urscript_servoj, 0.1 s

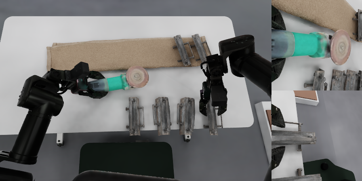R joints -82 -39 122 -52 -1 -71 80, 310 -375 40, -54 -24 -81, 2 95 -30, 44. L joints -13 23 -17 -94 -18 22 -72, 446 92 22, 15 -71 -69, -98 -20 0, 59. Camera 152 -2 858, 31 -5 -95, -1 -100 4
servoj([-1.4333, -0.6880, 2.1308, -0.9060, -0.0087, -1.2417, 1.3958]) # right
rq_move(136) # right
servoj([-0.2242, 0.3939, -0.2923, -1.6406, -0.3130, 0.3870, -1.2579]) # left
rq_move(96) # left

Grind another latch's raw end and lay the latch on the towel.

servoj([-1.4178, -0.6931, 2.1198, -0.9085, 0.0229, -1.2374, 1.3701]) # right
rq_move(134) # right
rq_move(207) # left
